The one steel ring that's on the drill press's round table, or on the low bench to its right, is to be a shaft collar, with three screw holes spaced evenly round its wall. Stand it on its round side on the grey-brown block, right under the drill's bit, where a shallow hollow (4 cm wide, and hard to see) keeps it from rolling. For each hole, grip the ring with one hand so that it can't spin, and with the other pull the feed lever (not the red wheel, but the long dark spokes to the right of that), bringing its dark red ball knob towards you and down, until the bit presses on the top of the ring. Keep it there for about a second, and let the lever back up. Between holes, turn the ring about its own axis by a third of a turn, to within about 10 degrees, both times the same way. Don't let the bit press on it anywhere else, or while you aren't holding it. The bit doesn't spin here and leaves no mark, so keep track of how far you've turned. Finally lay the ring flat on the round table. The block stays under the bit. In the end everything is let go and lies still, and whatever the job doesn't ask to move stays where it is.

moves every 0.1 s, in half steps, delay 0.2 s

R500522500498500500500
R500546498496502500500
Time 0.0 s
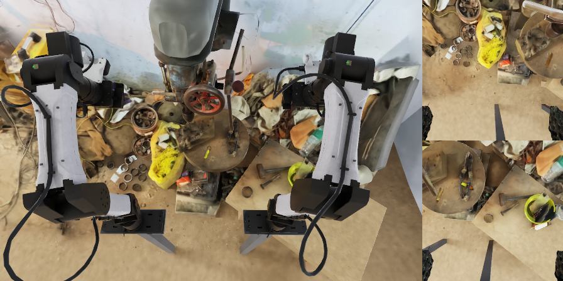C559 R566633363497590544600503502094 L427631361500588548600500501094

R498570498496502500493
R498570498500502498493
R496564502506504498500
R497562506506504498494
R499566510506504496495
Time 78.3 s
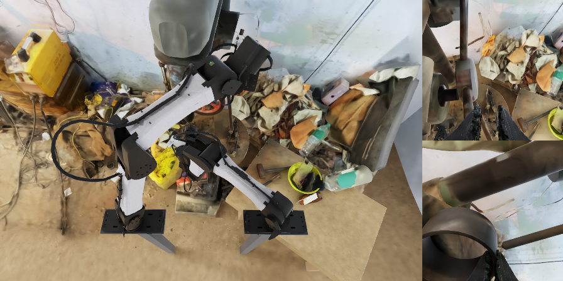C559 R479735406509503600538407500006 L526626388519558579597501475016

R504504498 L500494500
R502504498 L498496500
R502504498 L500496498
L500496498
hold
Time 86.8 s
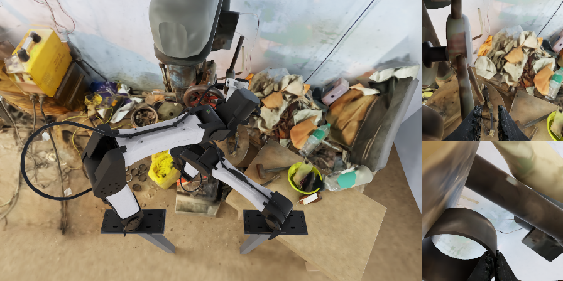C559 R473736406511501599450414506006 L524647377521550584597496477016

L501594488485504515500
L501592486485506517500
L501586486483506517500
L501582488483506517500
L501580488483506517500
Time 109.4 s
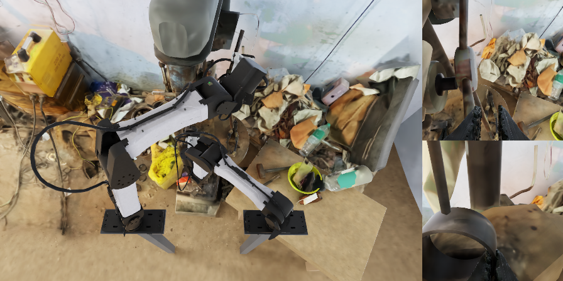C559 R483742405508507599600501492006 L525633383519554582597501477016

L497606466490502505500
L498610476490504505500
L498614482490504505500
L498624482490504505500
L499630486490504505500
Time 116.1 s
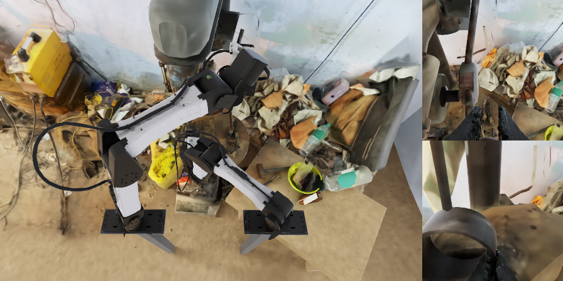C559 R483742404509507599600500491006 L524625386518549585598497481016

R500494500 L506516501487512509500
R500494502 L506510505489510507500
R498494502 L502512502490508505500
R498492502 L500506504492506505500
R496492500 L497504506492506505500
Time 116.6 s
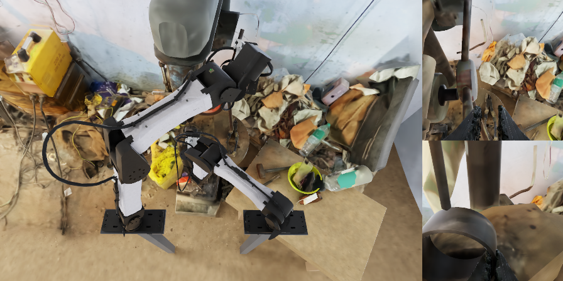C559 R483742404509507599600500491006 L526626386519554582598500478016

R496490502 L497498510494506504500
R498490502 L497500508494506504500
R498492504 L496506504494506504500
R498492504 L498510500494506504500
R496492504 L498512498494506504500
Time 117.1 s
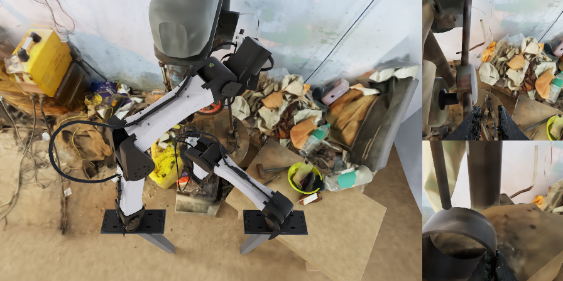C559 R483742404508507599600500492006 L526624388519555582597500477016

R496492504 L498512500494506504500
R496492502 L498510500494504502500
R498492504 L500508500496504502500
R498494502 L500506498
hold
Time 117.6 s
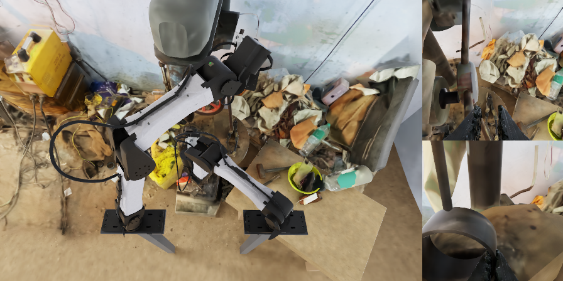C559 R483742404508507599600500492006 L526625388519556580597501476016

hold
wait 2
R506498499 L495488488
R510498501 L494476476
R514498499 L488462457500498500511
R518496496 L485444441502498498511
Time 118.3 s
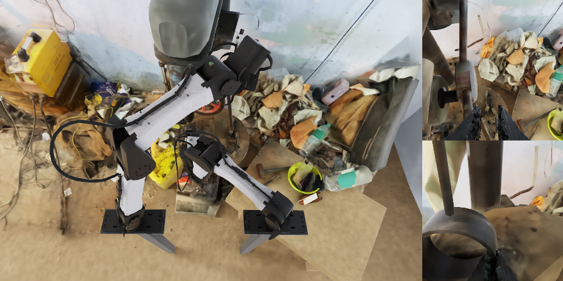C559 R483741404508507599600500492006 L526625388520558579597501475016

R524492498 L482436427504498496519
R526488500 L475430418505496494514
R532484499 L468428426507494493515
R534482495500498504495 L465428437507492491508
R533476485496498504495 L469442461507492491500
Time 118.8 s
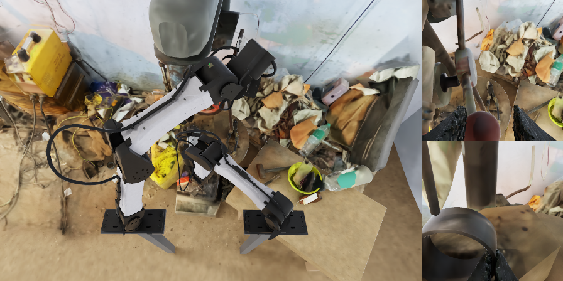C559 R485741404509508599600499491006 L526623380520561577596504472039

R528470478495496506495 L474456474507492491500
R514472477491494509495 L479464484505492494500
R502480480487494509495 L483466485505492494500
R500490474477492508495 L485466485505494494500
R503502464464492505495 L487466487507494491500
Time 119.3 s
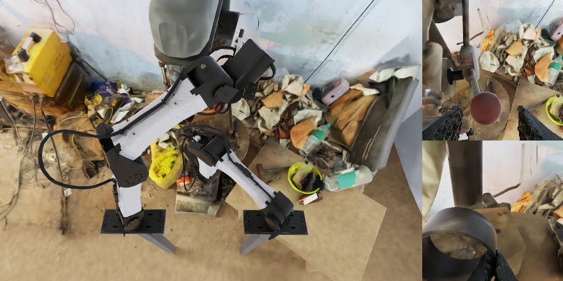C559 R493736400511512599599498489006 L523618374520560577596504473047

R508510455454492504495 L489472489505496494500
R506514449448490502495 L489476493505496494500
R505528445444490503495 L492484497
R511544441440490499495 L498494500
R517564438436490497495
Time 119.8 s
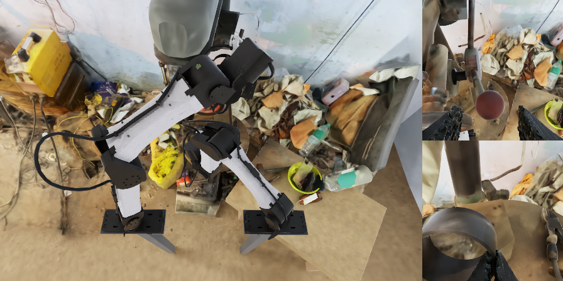C559 R495729396509532594600501491005 L521614372519557580597501475047

R525576438433492496495 L504504500
R531580439433492496495 L504504500
R535578441435494495495 L504504500
R539572440435494495495 L504504502
R537568439436494497495 L502504502
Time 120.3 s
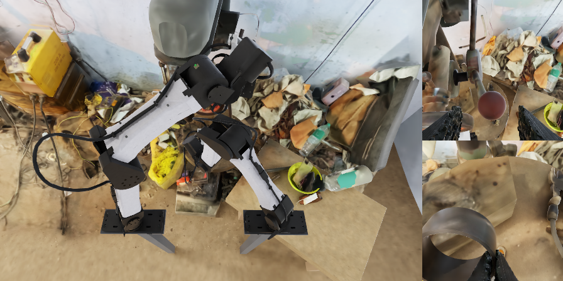C559 R496733388503560580600500496005 L521614372519557580597501476047

R531562439436494497495 L504504502
R527558440436494499495 L502504502
R520556452438494499495 L502504502
R515552463438492501495 L502504502
R512550473438492501495 L502504502
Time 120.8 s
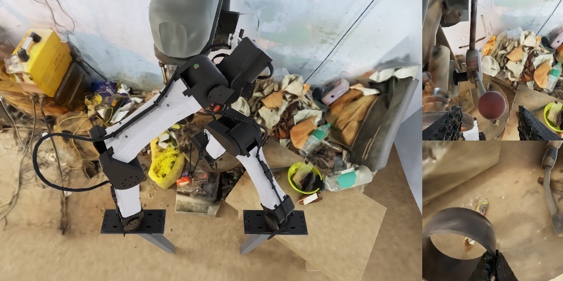C559 R503742380503584554600498497005 L521614372519557580597501476047

R514556473438490499495 L502504502
R517558460447490494495 L502504502
R522572446449488492495 L502502502
R526578434453488490495 L502504502
R525576442455490492495 L502502502
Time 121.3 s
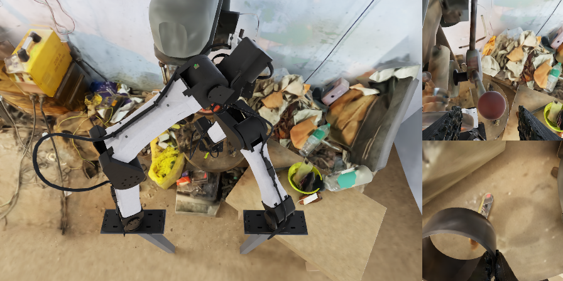C559 R502742385498594535600504497005 L521614372519557580597501476047

R520564452463492493495 L502502502
R519560460467492493495 L502504502
R517560460469492495495 L502502502
R517562458469492495495 L502504500
R520558454471494494495 L502504500
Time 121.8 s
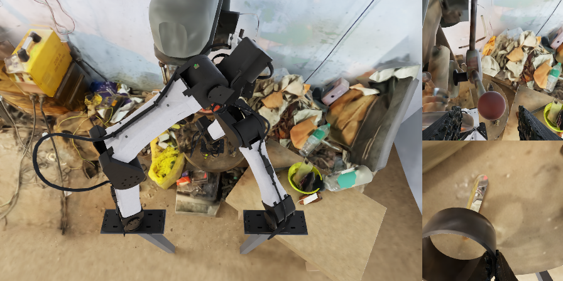C559 R503747382498597523600502499005 L521614372519557580597501476047

R520552454475494494495 L502504500
R518546456477494494495
R517546458479494494495
R517546458479494494495
R515546461479494494495
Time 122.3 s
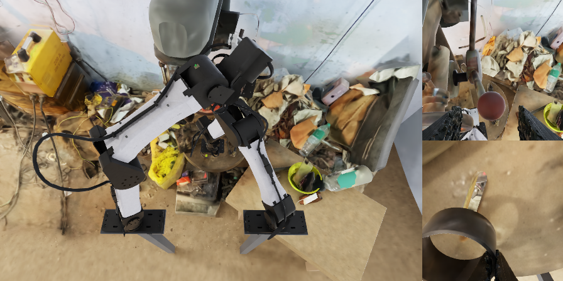C559 R503749382498598520600502500005 L521614372520557580597501476047

R515540463481496494495
R512526473488498495495
R507510487494498499495
R500500498
hold
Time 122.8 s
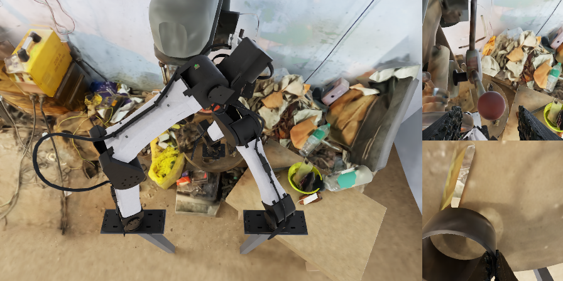C559 R505755377501599511600499502005 L521614372519557580597501476047

hold
R500498502500502500516
R500498502500502500516
R500498502500502500512
hold
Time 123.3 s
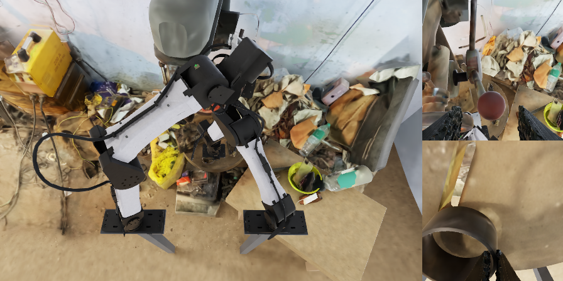C559 R505755377501599511600499502014 L521614372519557580597501476047

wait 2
R502488498502500500500
R502476496504500500500
R502464496508500499500
R502452496512500501500
R494442501518500502500
R491438511526502504500
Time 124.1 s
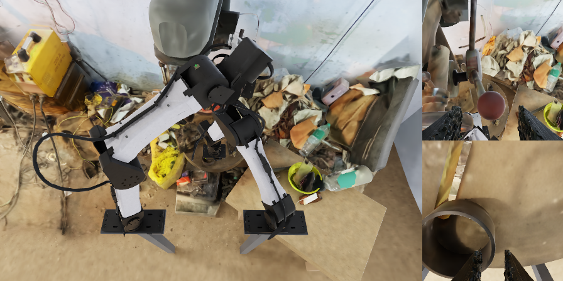C559 R506754376501600510600498502020 L521614372520557580597501476047

R488444503530502503514
R487450491532500501514
R487452485534500501529
R485454491534502503522
R484454501535504505511
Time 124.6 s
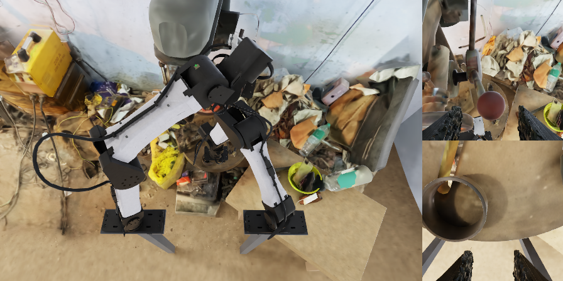C559 R508748370502599515600498503038 L521614372520557580597501476047

R485458509533504505500
R485460513531504505500
R487462513528504504511
R487462511526504504511
R487462509526504504506
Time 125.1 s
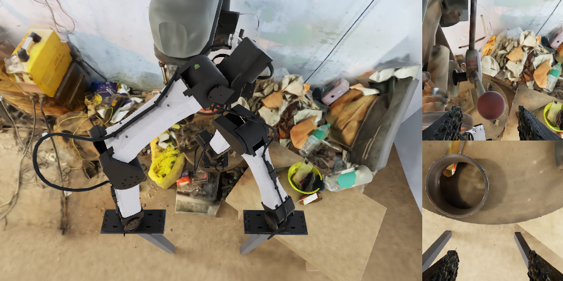C559 R508745365502597524600497503057 L521614372520557580597501476047

R487462507524502504500
R489466511522502504500
R489468515520502504500
R490472519518504504500
R488472519516504505500
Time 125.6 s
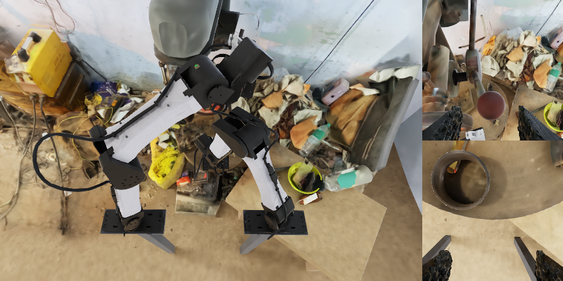C559 R508743363502596529600497503065 L521614372520557580597501476047

R487472517516502505500
R487472517516502505500
R489476515514502503500
R493486511510502501500
R501496506
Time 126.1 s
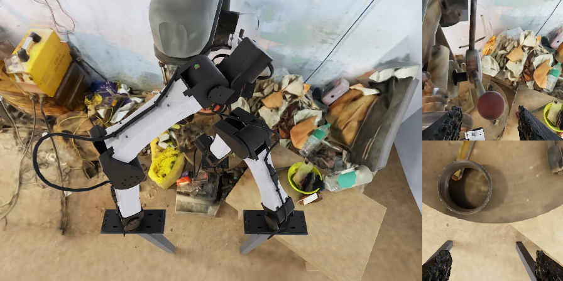C559 R507741364501594534600498502065 L521614372520557580597501476047

hold
hold
hold
hold
hold
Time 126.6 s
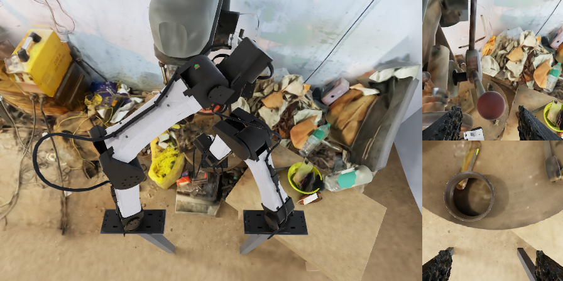C559 R506739366501593537600499501065 L521614372520557580597501476047

hold
hold
hold
hold
hold
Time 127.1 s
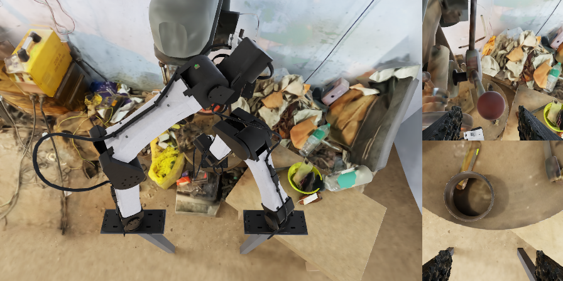C559 R506739366501593537600499501065 L521614372520557580597501476047

hold
hold
hold
hold
hold
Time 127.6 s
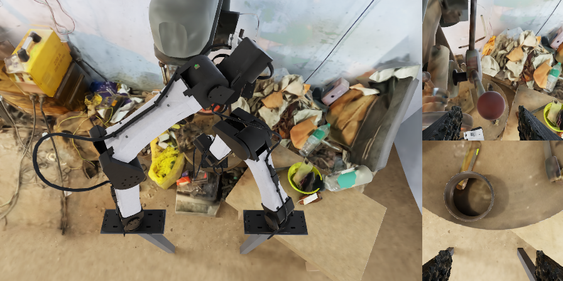C559 R506739366501593537600499501065 L521614372520557580597501476047

done
